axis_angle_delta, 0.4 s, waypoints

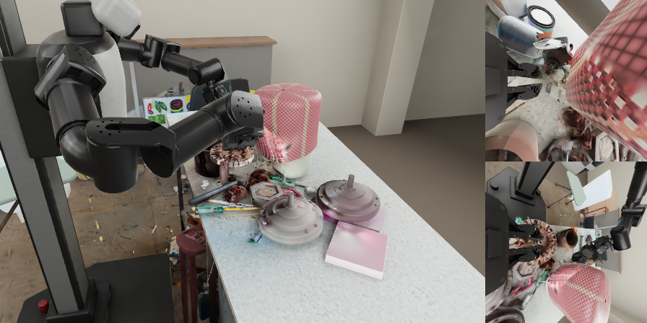R 400 -129 224, 1 76 -65, 100 -1 -1, 12. L 539 199 59, 53 -19 -83, -69 -66 -29, 10. Camera 197 -1088 720, 21 85 -49, 97 -23 2

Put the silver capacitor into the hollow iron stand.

right position: 0.0 0.0 0.0; rotation: 0.67 -0.40 0.62 0.1; gripper: 0.0
left position: -0.4 -1.1 -0.7; rotation: -0.33 0.04 0.94 28.5; gripper: 2.4
